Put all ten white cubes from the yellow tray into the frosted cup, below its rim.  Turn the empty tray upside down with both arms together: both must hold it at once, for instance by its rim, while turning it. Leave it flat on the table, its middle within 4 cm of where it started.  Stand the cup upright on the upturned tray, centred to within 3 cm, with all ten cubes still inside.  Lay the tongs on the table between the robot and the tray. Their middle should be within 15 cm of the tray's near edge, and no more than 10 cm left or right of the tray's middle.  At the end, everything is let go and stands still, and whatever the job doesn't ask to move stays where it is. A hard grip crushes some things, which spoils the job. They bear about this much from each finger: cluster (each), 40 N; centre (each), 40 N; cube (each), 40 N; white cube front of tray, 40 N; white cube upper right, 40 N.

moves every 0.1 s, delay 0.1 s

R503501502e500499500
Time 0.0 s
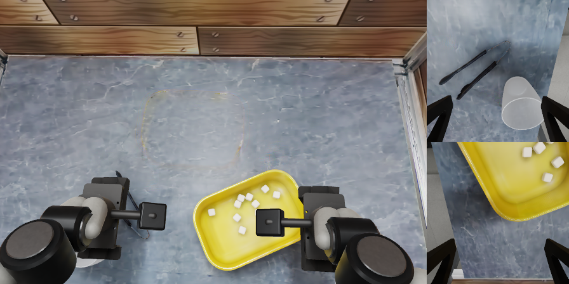C571 R542654259500600498506502600089e593566204 L451654265501600500496500400089e393567214

R511501510500502499500e498497502 L498501500
R523503519498504498500e497494504 L498501500
R533501528499506497500e495490505 L498500500
R537497533499506497500e494488506
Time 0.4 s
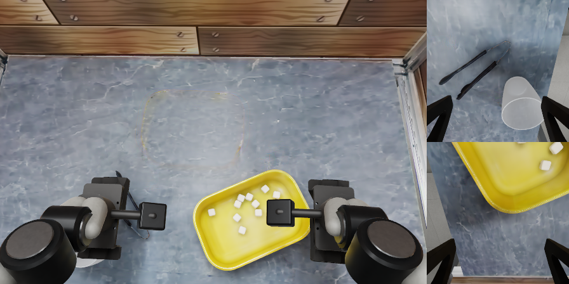C571 R550656265502600496512504599089e593565205 L451654265501600500496500400089e393567214

R542493536499507498500e493486506 L498501500
R545487539500509499500e493485506
R544480538502509500500e492485505
R539476535503508501500e493485504
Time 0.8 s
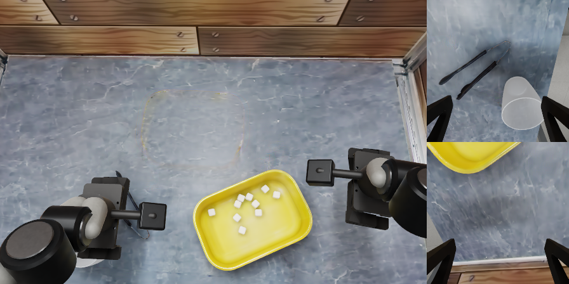C571 R569652279502600495524504597089e590560207 L451654265501600500496500400089e393567214

R533476529503507502500e493487503
R525479523503505501500e494490503
R514487513502503500500e496494502
R504495505e498497502
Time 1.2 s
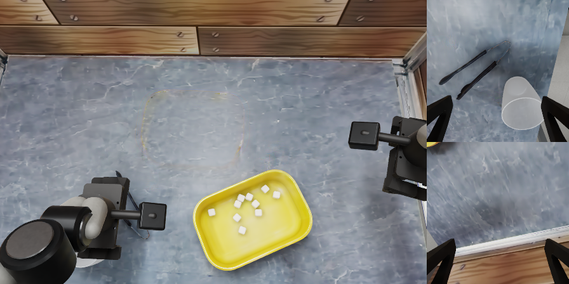C571 R581644288501600499532501595089e588556208 L451654265501600500496500400089e393567214

hold
hold
hold
hold
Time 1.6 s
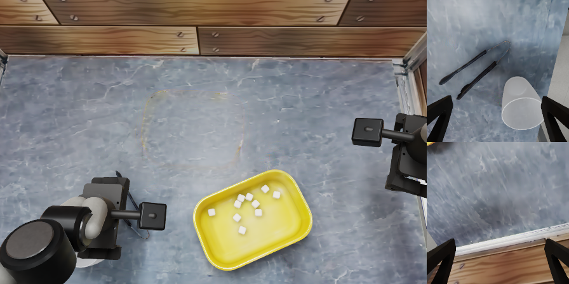C571 R581644288500600499532501595089e588555208 L451654265501600500496500400089e393567214

hold
hold
hold
L503501501e501501502
L510504502499502499500e503505508
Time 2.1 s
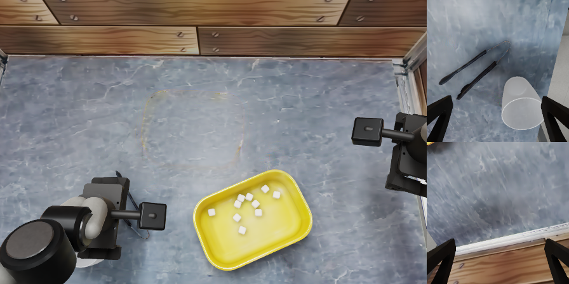C571 R581644288500600499532501595089e588555208 L451655265501600500496500400089e394568214

L522509504499505498500e507510517
L534513506499507497500e513514526
L545515507499509496500e519516533
L553516508499511497500e525517538
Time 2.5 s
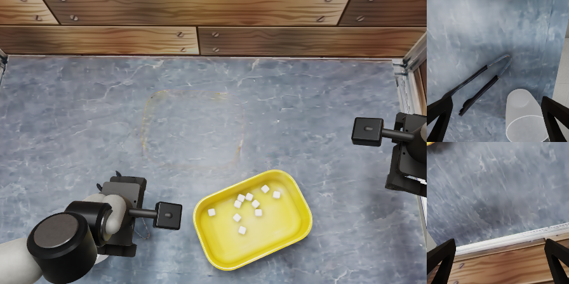C571 R581644288500600499532501595089e588555208 L461660266503600497489498401089e399573223

L559516505499513497500e532517540
L563516502500514498500e538515540
L563514501501515499500e543512539
L563512499501515500500e547510536
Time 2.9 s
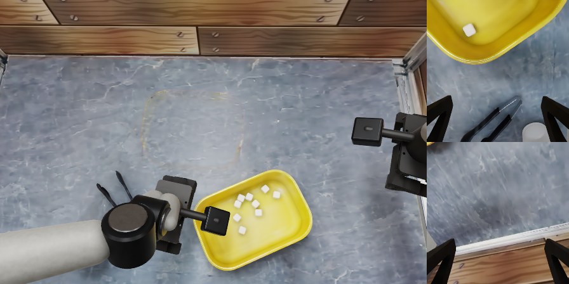C571 R581644288500600499532501595089e588555208 L481667267504600495474496403089e411578235

L560510497502515501500e549506531
L556508495503514501500e548503526
L549505494503513501500e545501520
L540503496504511501500e538499514
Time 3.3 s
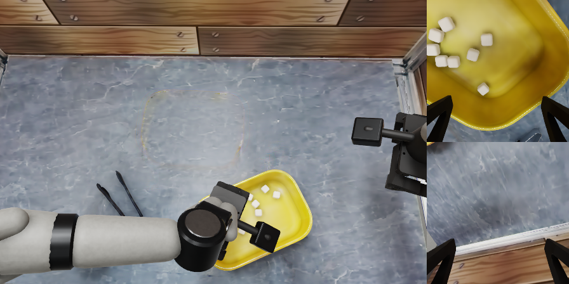C571 R581644288500600499532501595089e588555208 L502672264502600496457498410089e429581246

L530502497503509501500e530498509
L519501497502506501500e519499505
L508499499e508499502
hold
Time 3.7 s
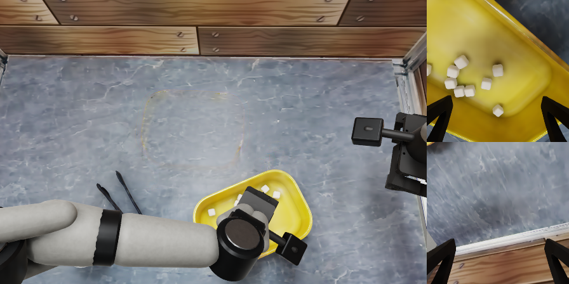C571 R581644288500600499532501595089e588555208 L513673262501600499448500415089e439581249

hold
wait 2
L498512500500502500495
L498525500500504500495
L499535498500504500490
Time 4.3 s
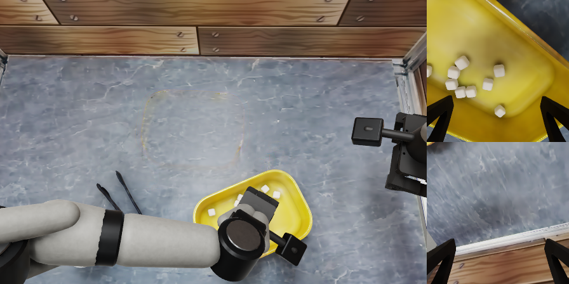C571 R581644288500600499532501595089e588555208 L512675263500600500446500416086e440582249

L502537497500504499490
L504522498499503499490
L503518498499501499490
L504519500500501499490
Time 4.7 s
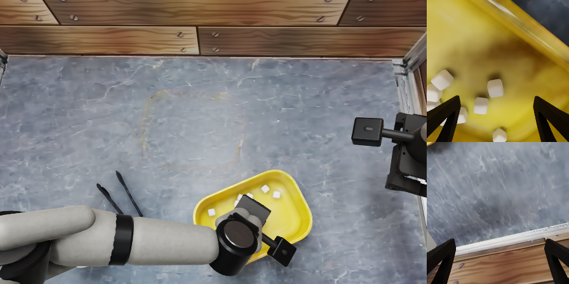C571 R581644288500600499532501595089e588555208 L511687263499600500443500418071e442589248

L503516498500500499490
L502507496500500499490
L503501499500500499490
L503500500500501499490
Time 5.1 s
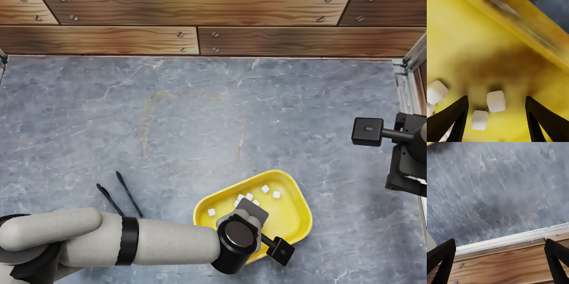C571 R581644288500600499532501595089e588555208 L511692263500600500443500418055e443592248

L503500499500501499490
L502500499500500499490
L501500500500500500490
L501500500500500500490
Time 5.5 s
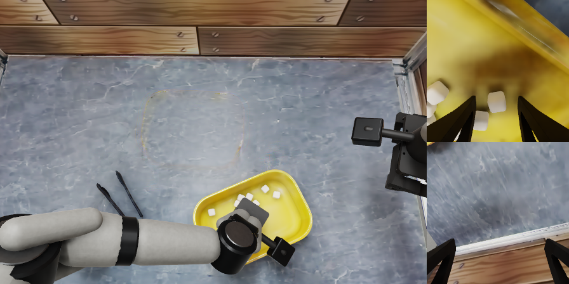C571 R581644288500600499532501595089e588555208 L512692263500600500443500418040e443592248

L501500499500500500490
L500500499500500500490
L500500500500500500490
L500501500500500500494
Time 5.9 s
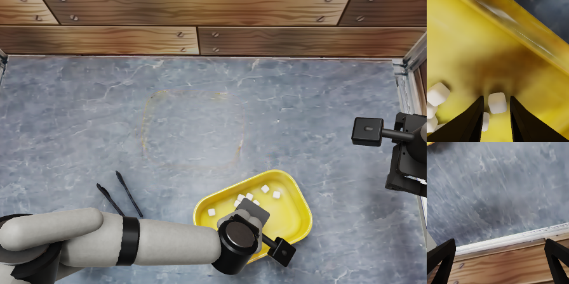C571 R581644288500600499532501595089e588555208 L512692263500600500443500418024e443592248

hold
hold
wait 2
L500500500500500500495
L500500500500500500495
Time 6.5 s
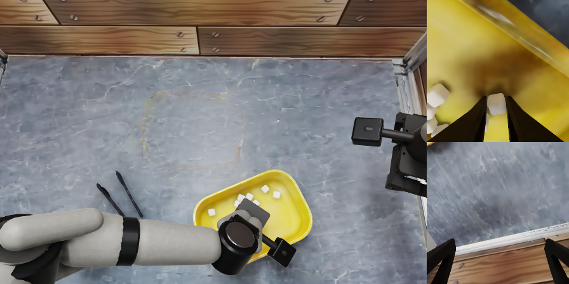C571 R581644288500600499532501595089e588555208 L512692263500600500443500418019e443592248

L500500500500500500491
L500500500500500500491
L500500500500500500492
L500500500500500500495
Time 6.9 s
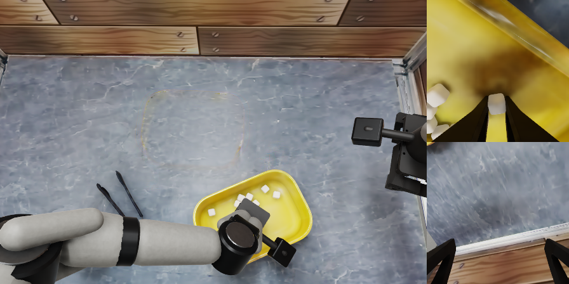C571 R581644288500600499532501595089e588555208 L512692263500600500443500418016e443592248

L500500500500500500505
L500490500
L500481500
L499467501
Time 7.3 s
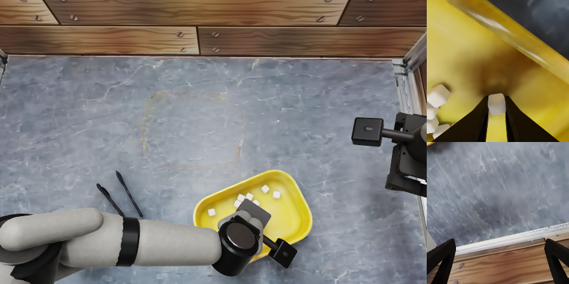C571 R581644288500600499532501595089e588555208 L514689261501600500441501419016e442590248

L495459504
L496453506
L496453505
L496459503
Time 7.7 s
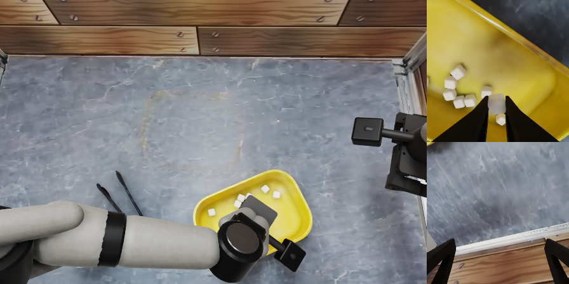C571 R581644288500600499532501595089e588555208 L513674262501600500441501419016e440581249

L496463503
L496479502
L496491503
L497499500
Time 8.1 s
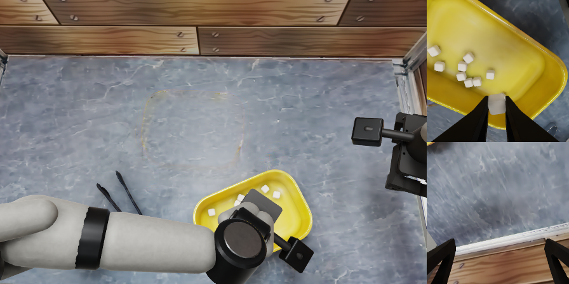C571 R581644288500600499532501595089e588555208 L513663262501600501441501419016e438573249

L497499500
L497499500
L497499500
hold
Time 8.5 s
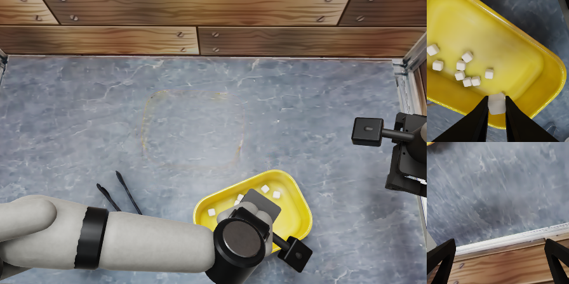C571 R581644288500600499532501595089e588555208 L512663262500600500442500419016e438573249

hold
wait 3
L497500502e498500499
L488502506501500500500e491499497
L475505511503500500500e482497493
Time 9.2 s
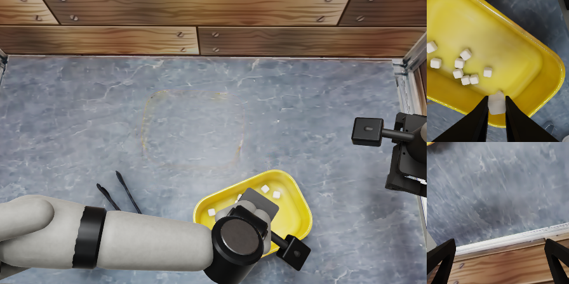C571 R581644288500600499532501595089e588555208 L510663263500600500443500418016e435572247

L462507514505500501500e473495489
L450508515506500502500e466493483
L441508513506500502500e461491478
L433507510506500502500e458488471
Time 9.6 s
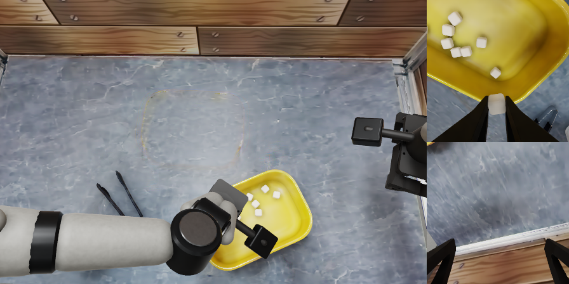C571 R581644288500600499532501595089e588555208 L493666270499600506443505418016e423570242

L428505505505500503500e457486465
L427503499505500503500e458485460
L428501491505500503500e462483455
L431500483503500503500e466482451
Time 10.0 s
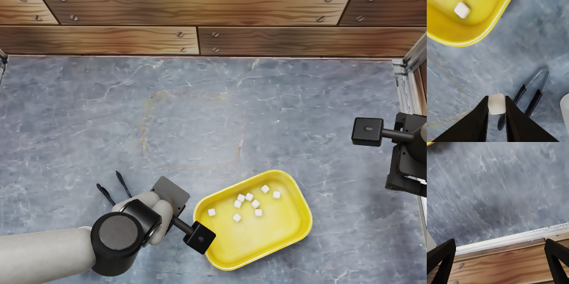C571 R581644288500600499532501595089e588555208 L468667271496599513442508419016e409565230

L436497479503500502500e471482449
L443495476503500502500e477482448
L450495472e483483450
L460494472501500501500e489484453
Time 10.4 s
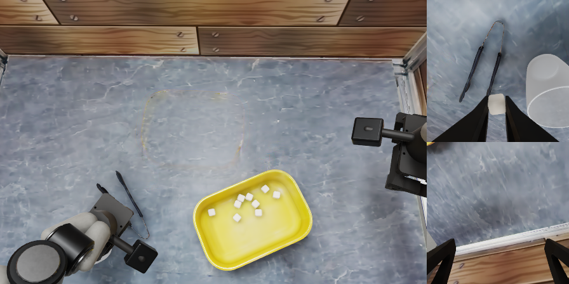C571 R581644288500600499532501595089e588555208 L441665262492598516442508419016e397558209

L467494474e493486458
L477495477e497489465
L484496482501500500500e499492474
L492498489e500495484
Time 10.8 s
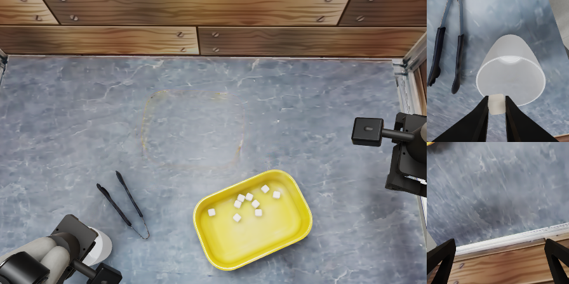C571 R581644288500600499532501595089e588555208 L430663255491598517442508419016e394553197

L499499495e500498494
L502500499
L503501499
L503501498
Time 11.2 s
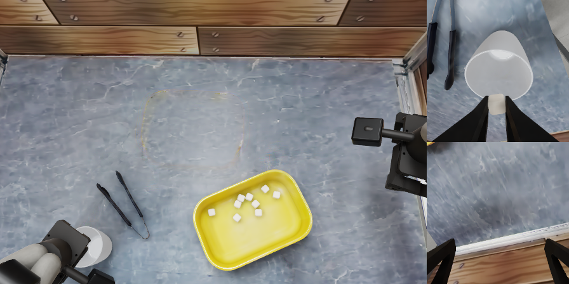C571 R581644288500600499532501595089e588555208 L428663254490598517443508418016e393552193

L503501498
L503501498
L502501499
hold
hold
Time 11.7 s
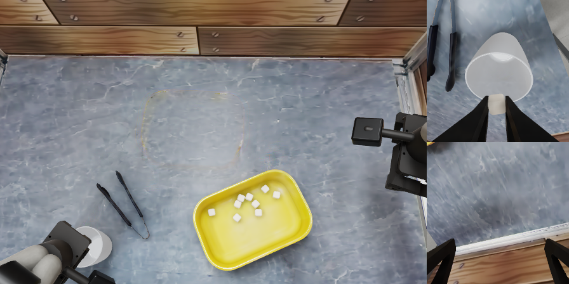C571 R581644288500600499532501595089e588555208 L429663253491598517442509419016e393553194

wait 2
L500511501
L500523502
L498532502
L499533503
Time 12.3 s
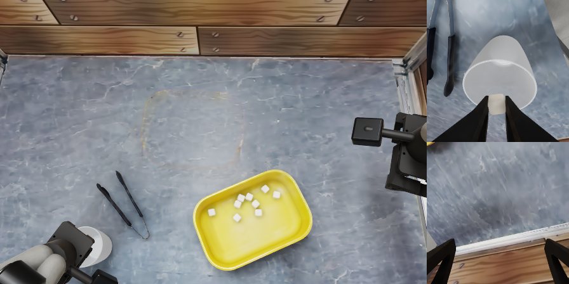C571 R581644288500600499532501595089e588555208 L429668253492598518442510419016e393555197

L498529504
L499524506
L499515505
L500508504
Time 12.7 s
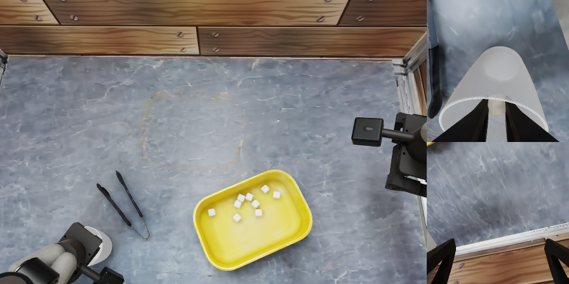C571 R581644288500600499532501595089e588555208 L428680254492598516442509419016e393561205

L500502504501499500514
L499501504501499501508
L499501503
hold
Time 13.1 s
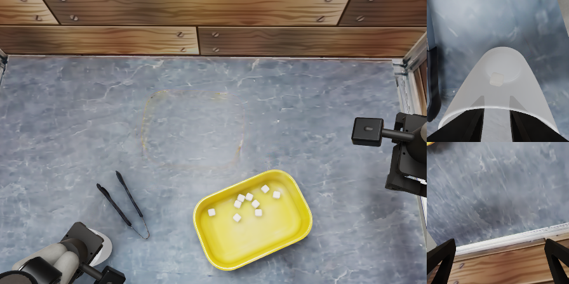C571 R581644288500600499532501595089e588555208 L428680255491598517442509419025e393562206

hold
hold
L500490500
L501479497
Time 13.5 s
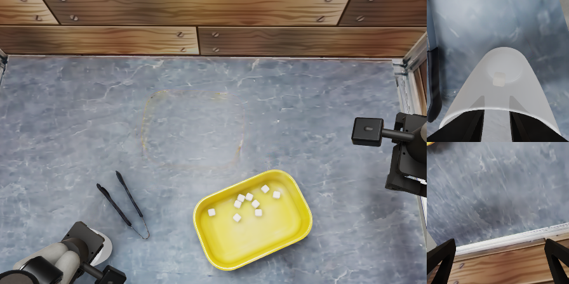C571 R581644288500600499532501595089e588555208 L429680255491598517442509419025e393561204

L510463496499501499500
L515456494497502499500
L525465500498502499505
L530479504498501499505
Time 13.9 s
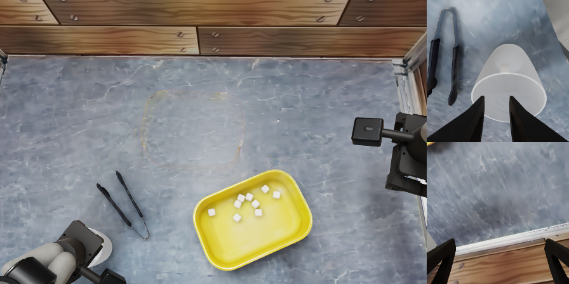C571 R581644288500600499532501595089e588555208 L435665254492598516440508420025e394556200

L531489503497501499500
L535494507498502499500
L536500509498502499500
L537503508498503498500
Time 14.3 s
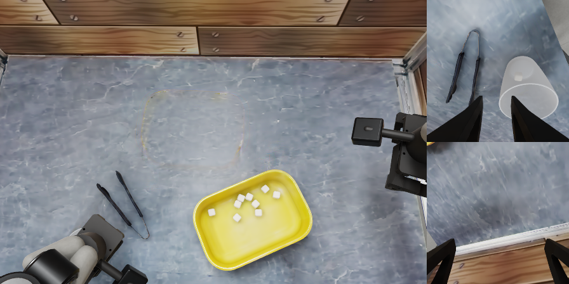C571 R581644288500600499532501595089e588555208 L447662257493599514439507421028e396557207

L537506505497503498506e512510535
L537507506496502499506e515511537
L535505510498502499500
L536505508498502499500
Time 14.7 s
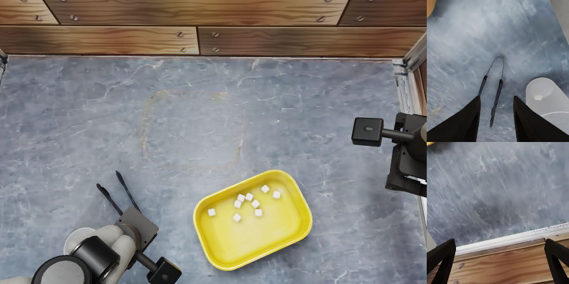C571 R581644288500600499532501595089e588555208 L460664258496599511437505422033e400562218

L535507506497502499500
L536507505496502499500
L535506507497502499500
L536507506497502499500
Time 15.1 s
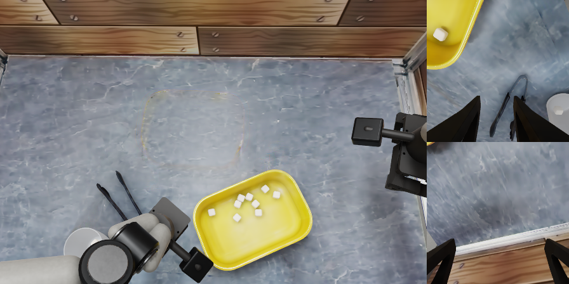C571 R581644288500600499532501595089e588555208 L474666262497600508435504424033e406569229

L535507505497502499500
L535506506497502499500
L536506506496502499500
L536506506497502498500
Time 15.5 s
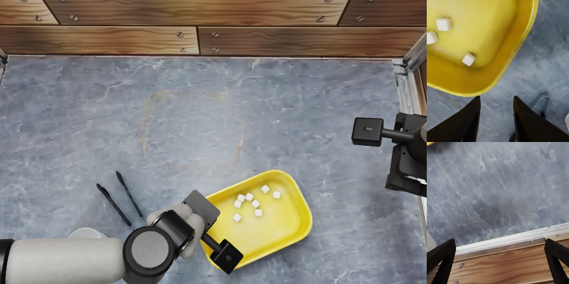C571 R581644288500600499532501595089e588555208 L487669265498600505434503425033e415576238

L535509505497502498500
L534513505497501499500
L533513505497501499500
L526509502497502499500
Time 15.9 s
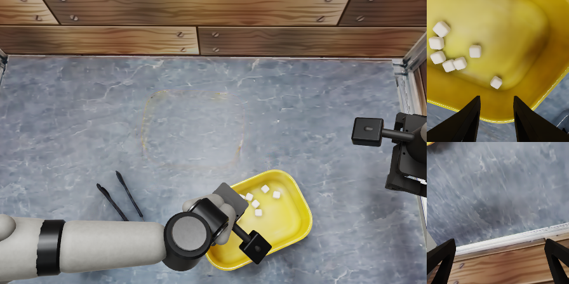C571 R581644288500600499532501595089e588555208 L502673268500600502432502426033e425584244

L517512501
L510515500
L508516499
L507513499
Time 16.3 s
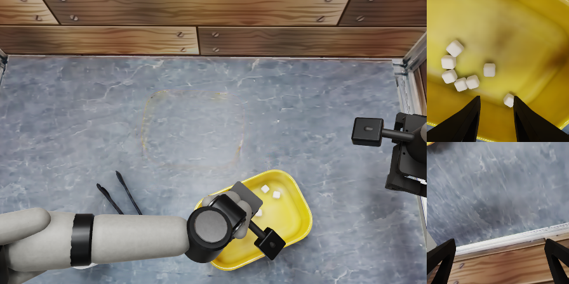C571 R581644288500600499532501595089e588555208 L507678269500600501432500427033e430588246

L506511500
L505509500
L504507500
L504506499
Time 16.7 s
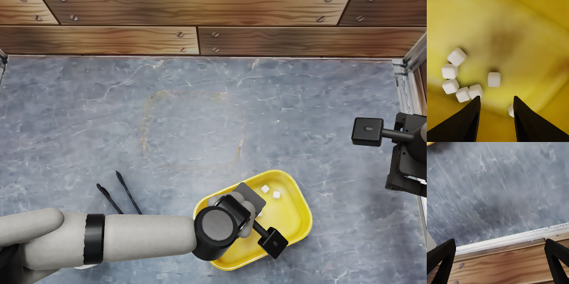C571 R581644288500600499532501595089e588555208 L508682269500600500432500427033e433592246

L503506499
L503506499
L503507499
L503505499
